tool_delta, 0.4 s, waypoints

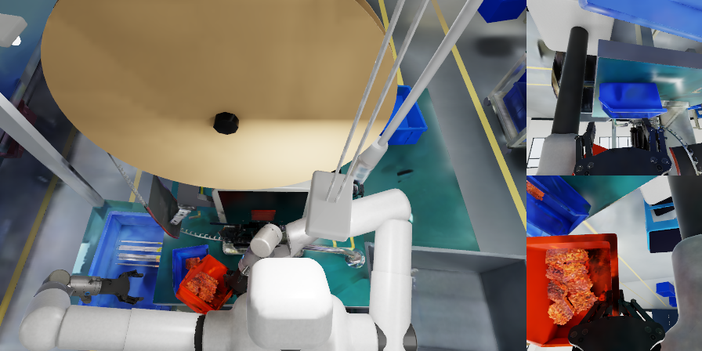R -112 1029 158, -42 83 -37, 81 16 -57, 7. L -436 1165 198, 69 72 10, -20 6 98, 72. Camera 1550, -1 88 47, 100 1 0

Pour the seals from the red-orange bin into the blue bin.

R458435541519488465493 L500500500500500500501
